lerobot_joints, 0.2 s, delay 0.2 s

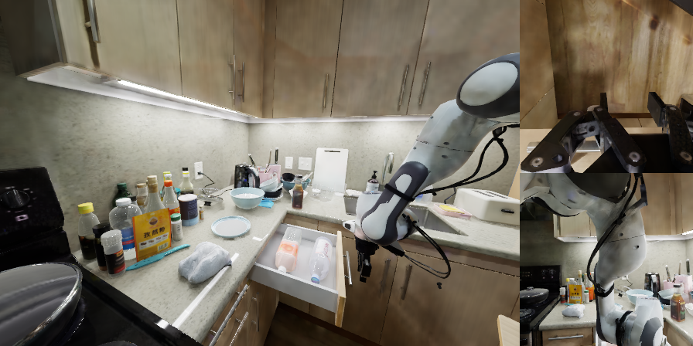R joints -38 37 7 -128 -17 164 -42, 444 -251 -94, -3 -1 -100, -46 89 1, 50. Camera 268 438 434, 76 -62 -21, -63 -77 3
{"j1.pos": -38.1, "j2.pos": 37.4, "j3.pos": 6.7, "j4.pos": -128.2, "j5.pos": -17.3, "j6.pos": 163.7, "j7.pos": -42.3, "grip.pos": 57}

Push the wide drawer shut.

{"j1.pos": -37.9, "j2.pos": 38.5, "j3.pos": 6.4, "j4.pos": -127.0, "j5.pos": -18.6, "j6.pos": 163.7, "j7.pos": -40.8, "grip.pos": 58}
